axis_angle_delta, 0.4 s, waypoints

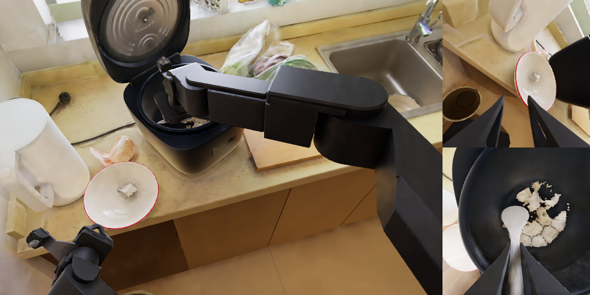R 616 40 175, 31 15 -94, 24 -97 -8, 16. L 408 278 93, 77 -2 -64, 43 -73 53, 40. Camera 113 71 773, 54 -15 -83, -27 -96 0

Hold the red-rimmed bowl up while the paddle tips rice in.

right position: 0.3 -0.6 -0.1; rotation: -0.31 0.25 -0.92 0.9; gripper: 0.0
left position: 0.0 0.6 0.8; rotation: 0.71 -0.65 0.28 1.8; gripper: 4.0
